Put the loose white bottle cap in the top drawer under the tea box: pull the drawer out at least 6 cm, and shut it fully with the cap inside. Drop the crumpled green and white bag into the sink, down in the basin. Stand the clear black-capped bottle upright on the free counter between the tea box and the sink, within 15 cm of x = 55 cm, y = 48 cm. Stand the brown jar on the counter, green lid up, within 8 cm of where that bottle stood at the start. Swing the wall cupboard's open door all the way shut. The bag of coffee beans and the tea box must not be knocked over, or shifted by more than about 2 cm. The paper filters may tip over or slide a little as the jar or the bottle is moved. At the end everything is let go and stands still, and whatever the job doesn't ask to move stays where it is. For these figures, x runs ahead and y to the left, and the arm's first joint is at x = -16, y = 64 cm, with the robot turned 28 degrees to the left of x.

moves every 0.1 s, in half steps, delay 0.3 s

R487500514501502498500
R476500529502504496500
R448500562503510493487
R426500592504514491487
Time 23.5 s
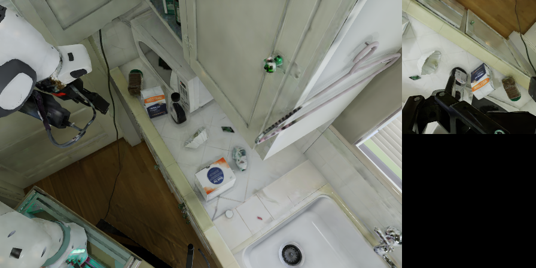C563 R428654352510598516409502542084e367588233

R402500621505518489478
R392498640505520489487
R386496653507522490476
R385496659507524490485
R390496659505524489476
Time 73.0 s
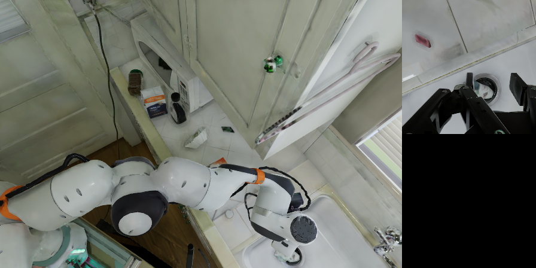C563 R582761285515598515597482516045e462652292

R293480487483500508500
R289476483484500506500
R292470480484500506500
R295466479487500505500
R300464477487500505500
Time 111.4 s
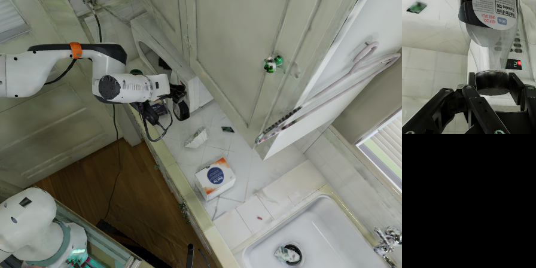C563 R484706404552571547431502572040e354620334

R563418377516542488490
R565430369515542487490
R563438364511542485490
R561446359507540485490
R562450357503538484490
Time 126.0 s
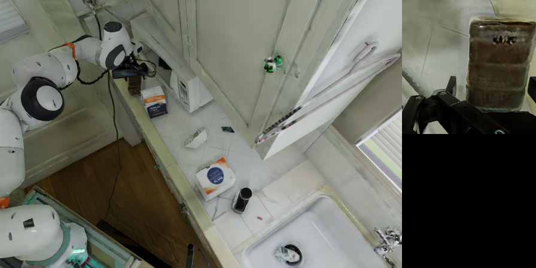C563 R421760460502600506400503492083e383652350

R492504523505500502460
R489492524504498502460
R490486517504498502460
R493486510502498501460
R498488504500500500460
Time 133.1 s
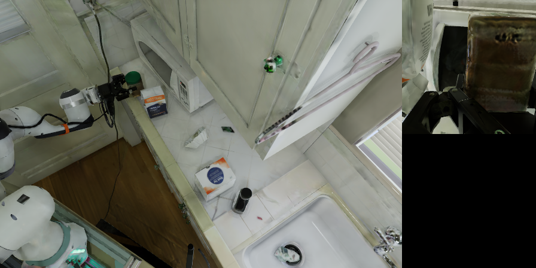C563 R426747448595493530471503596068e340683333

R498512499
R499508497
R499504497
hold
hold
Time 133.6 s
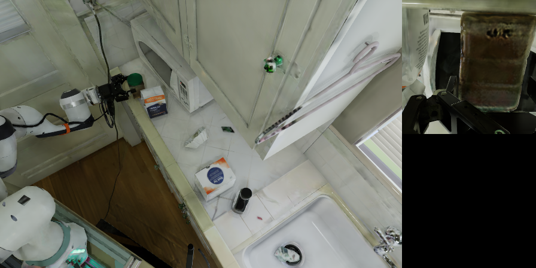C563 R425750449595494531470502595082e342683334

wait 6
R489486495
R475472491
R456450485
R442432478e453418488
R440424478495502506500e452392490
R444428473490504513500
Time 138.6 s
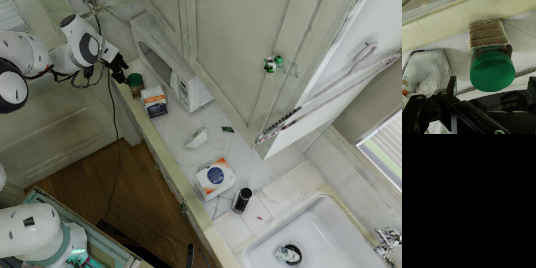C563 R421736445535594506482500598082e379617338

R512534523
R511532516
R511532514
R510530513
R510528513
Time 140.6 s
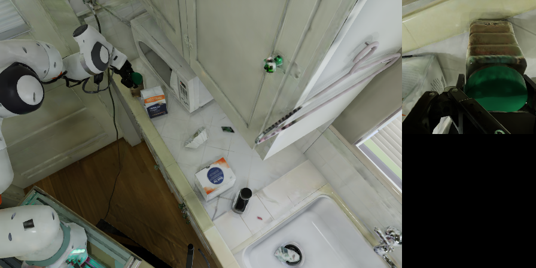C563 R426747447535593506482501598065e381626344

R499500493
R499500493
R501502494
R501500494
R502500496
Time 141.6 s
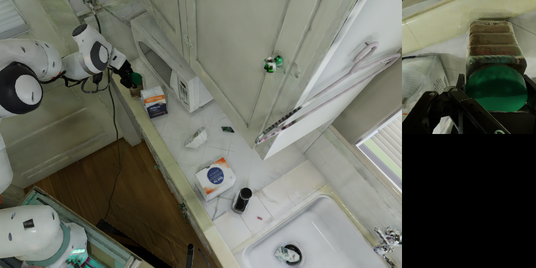C563 R425747446535593505483501599065e381625343

hold
R499484502
R497466501
R475452491498504504490
R452446479496508505490
R419448460491518509490
R394454444488524512490
R401460423485530513490
R417464406483534514490
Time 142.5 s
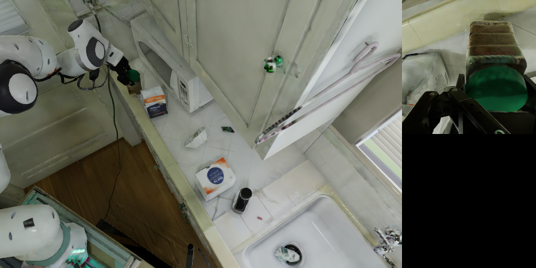C563 R423741446535594505485501599064e379621341

R460464384481540513490
R498464368480544511490
R531464361480546506490
R547464359481544504490
R550466363481542504490
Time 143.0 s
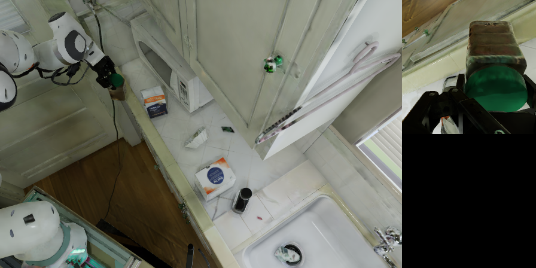C563 R408734434530595492502508600064e374613336

R549468366482542505490
R552472374485540504490
R555474382488540503490
R566482400490536502490
R575488415496534500490
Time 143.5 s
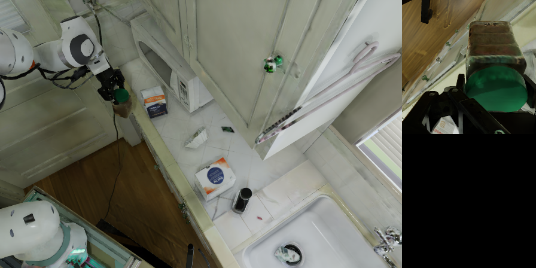C563 R420728407525592470531521592064e378603328

R585500442501530498490
R592508465506524496490
R593518493511518494490
R594526516516512494490
R592534534517508492490
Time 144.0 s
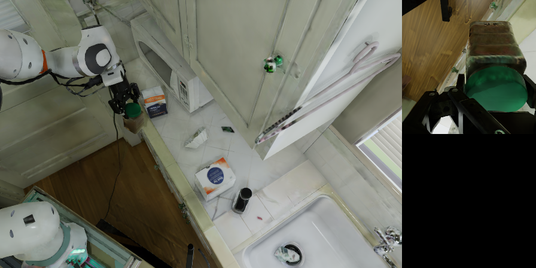C563 R436726388520590460551525582064e383598323

R593542546517504490490
R595546553518502488490e531544542
R598548559518500488490e533550548
R601548563518500488490
R600548566516500488490
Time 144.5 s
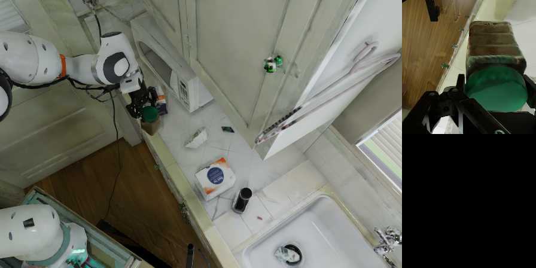C563 R452729387521592467558515580064e388600325

R581552560513498490490
R561560555510498493490
R538562548507498499490
R523562543
R514556537
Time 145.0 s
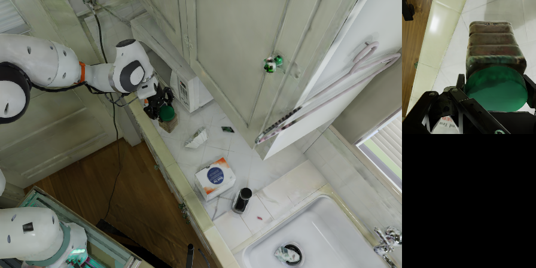C563 R468736392528593476560503580064e392606330

R511550535
R511538534
R511528534
R512520532
R510516531
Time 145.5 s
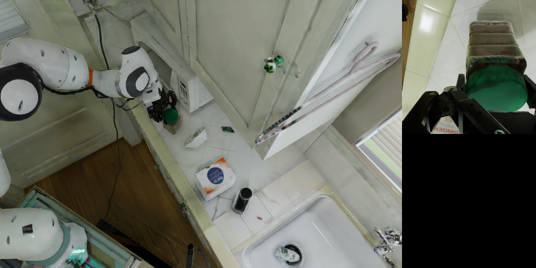C563 R471744394529593477560501580064e393611334

R509514530504498502518
R509516530504498502518
R508514526504498502517
R507512518502498501511
R503510508
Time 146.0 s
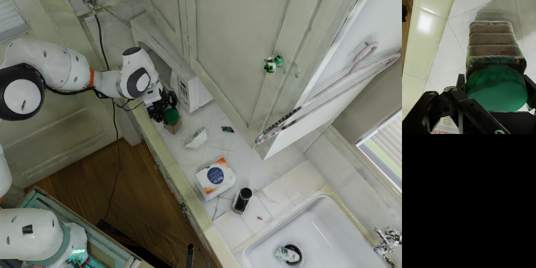C563 R471745395529593477560501580068e394612335

R501508503
R498504499
hold
hold
R499496497
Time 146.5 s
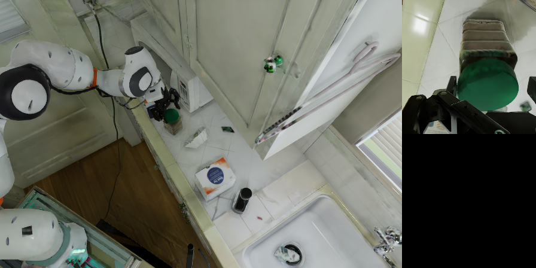C563 R472747398529593479559500581082e395615337

R499496497
R499496497
R499496497
R499496497
R499496497
R499496497
R499496497
R499496497
R499496497
R499496497
R499498497
R497498497
R497498497
R498500495
R498500495
R497500497
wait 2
R494484504
R490466507
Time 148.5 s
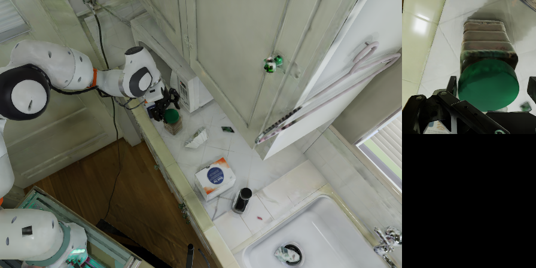C563 R472747398529593479559500581082e395614336

R481434513
R474408515
R471408511
R475418506
R486448496
R496474489495500498500
R502492486493500497500
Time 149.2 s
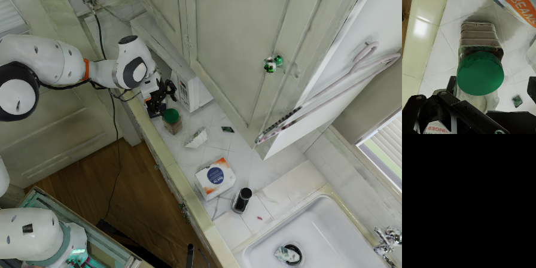C563 R468736402528594481559498581082e393609333

R505498485493500497500
R505498489493500497500
R506496492493500497500
R505496494495500498500
R504496500
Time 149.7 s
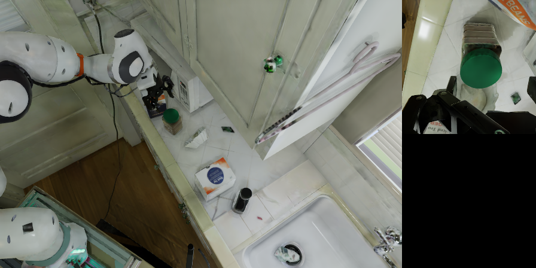C563 R467731402527594481559499581082e392606330

R503496503
R502496505
R502496505
R502498505
hold
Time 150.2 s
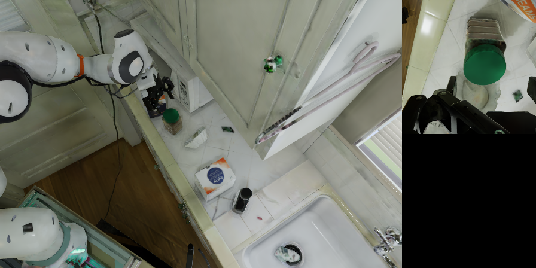C563 R467731401528594479558501581082e392606330

hold
hold
hold
hold
hold
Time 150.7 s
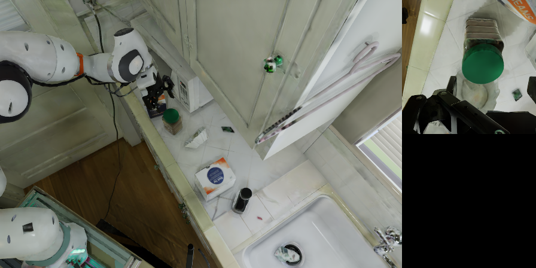C563 R467730401528593479559501581082e392606330

hold
hold
hold
hold
hold
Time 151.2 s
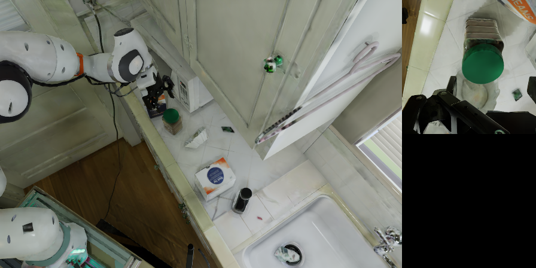C563 R467730401528593479559501581082e392606330

hold
hold
hold
hold
hold
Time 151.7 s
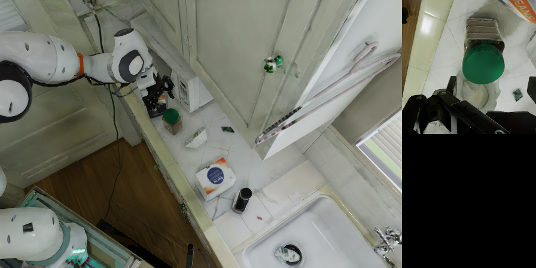C563 R467731401528593478559501581082e392606330

done
